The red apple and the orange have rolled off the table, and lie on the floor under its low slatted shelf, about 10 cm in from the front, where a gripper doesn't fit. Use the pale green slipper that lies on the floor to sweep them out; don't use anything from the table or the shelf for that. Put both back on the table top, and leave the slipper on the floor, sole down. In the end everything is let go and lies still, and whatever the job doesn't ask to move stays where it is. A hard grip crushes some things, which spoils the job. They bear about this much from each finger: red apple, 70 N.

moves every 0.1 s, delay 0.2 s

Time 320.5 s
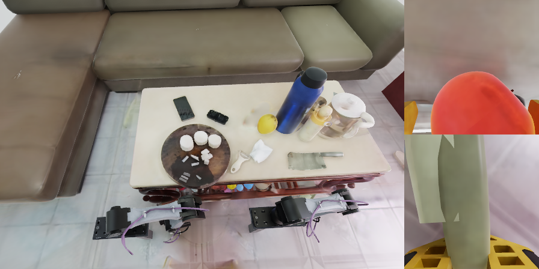C559 R648811299547585523566483426017 L452817303481584550405498468092

R506497499
R506497499
R506497499
R506497499
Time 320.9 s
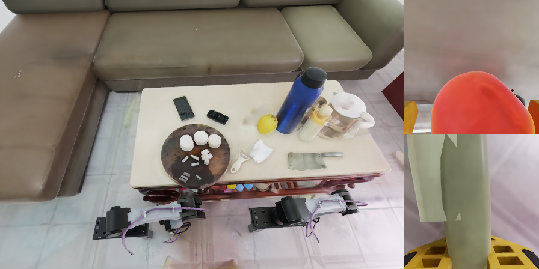C559 R648811299547585524566484427016 L452817303481584550405498468092

R506497499
R506497499
R506497499
R506497499
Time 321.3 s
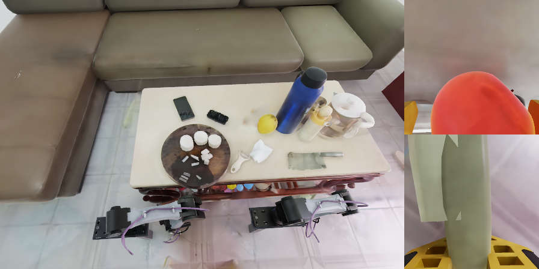C559 R647811299547585524566484427016 L452817303481584550405498468092

R506497499
R506498499
R505498499
R505498499
R505498499
R505498499
R504498499
R504498499
R504498499
R504498499
R504499499
R504499499
R503499499
R502499499
R502499499
R503499499
R503499499
R502499499
R502499499
R502499499
R502499499
R502499499
R502499499
R504498499499502498490
R505498499498503496490
R511499500494505493490
R517500502491507490490
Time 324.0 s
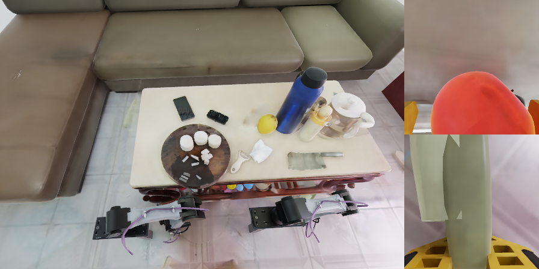C559 R648810300548584525567484427016 L452817303481584550405498468092

R522500505491508490490
R526500506492508491490
R524499502494508493490
R520500498495508495490
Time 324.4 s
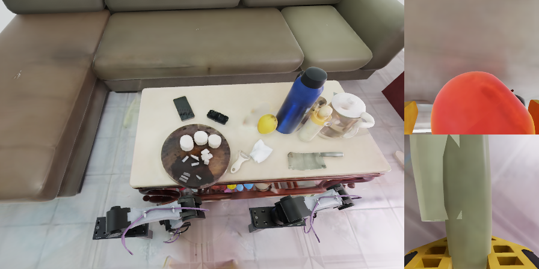C559 R649810303553582520565476428016 L452817303481584550405498468092

R519501497495508497490
R519501497496508498490
R518501496496508498490
R517500495495507499490
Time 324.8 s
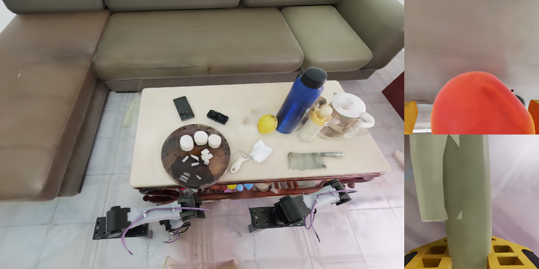C559 R652810306556581519564473428016 L452817303481584550405498468092

R518500494495506499490
R520500495495505499490
R521500496495505499490
R520499495495505499490
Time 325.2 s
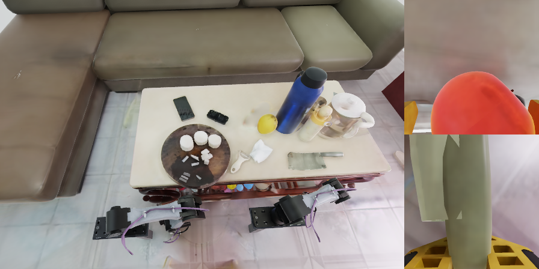C559 R654811308556580519563473428016 L452817303481584550405498468092

R518499493495505499490
R516498492495505499490
R516498492495505499490
R516498492495505499490
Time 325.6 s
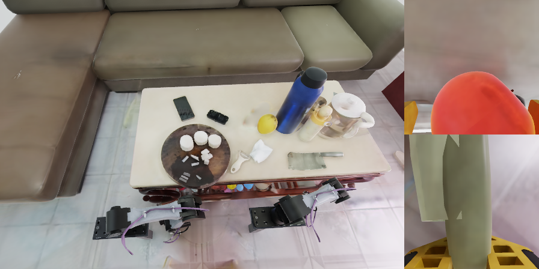C559 R655811309556580519564473428016 L452817303481584550405498468092

R516498492495505499490
R515498492495505499490
R513497492495505499490
R513497491495505499490
R512496491495505499490
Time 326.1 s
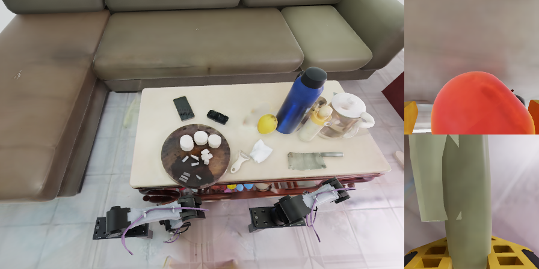C559 R655812309556580519564473428016 L452817303481584550405498468092

R512496491495505499490
R512496491495505498490
R511496491496505498490
R511496491496505498490
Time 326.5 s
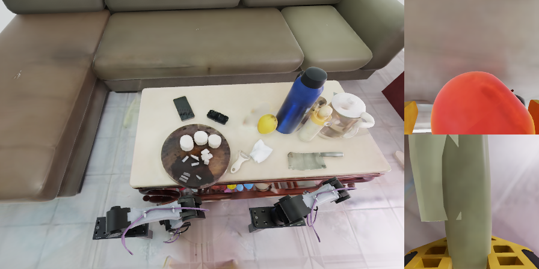C559 R656812309555581519564473428016 L452817303481584550405498468092

R511496491496505498490
R511496491496505498490
R510497491496505498490
R510497491496505497490
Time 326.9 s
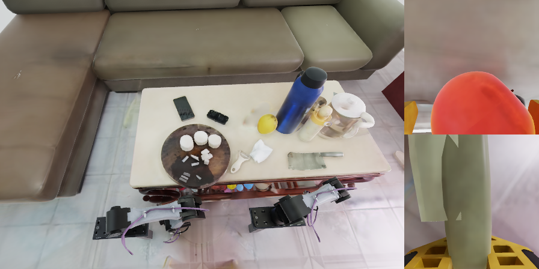C559 R656812309555581519564473428016 L452817303481584550405498468092

R510496491496505497490
R510496491496505497490
R510496491496505497490
R510496491496505497490
R506497489497504496490
R503497487497503495490
R501497486498503495490
R499497485498502494490
R498497485499502494490
R496498483499504494490
R494498481500506494490
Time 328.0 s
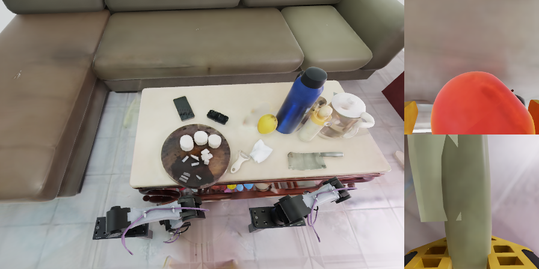C559 R656812309555581519565472429016 L452817303481584550405498468092

R494499482500506494490
R494498482500506494490
R494498482500506494490
R494499482500506495490
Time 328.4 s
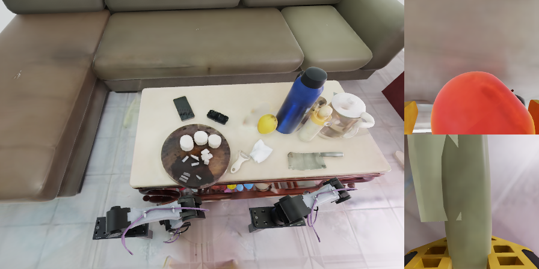C559 R656812309556581519565472429016 L452817303481584550405498468092

R494499482500506495490
R494499482500506495490
R494499483500506495490
R494499483500506495490
R494499483500506495490
R494499483500506495490
R494499483500506495490
R494499483500506495490
R494499483500506495490
R494499483500506495490
R497503492500503497490
R500507500501501500490
R495507496
